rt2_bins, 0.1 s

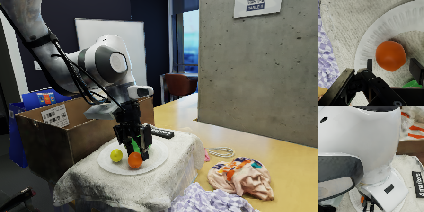R 569 -68 181, 0 -20 -98, 17 96 -20, 61. Camera 173 -404 481, 81 52 -27, 53 -85 -4

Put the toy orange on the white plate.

0 128 128 129 128 128 128 81
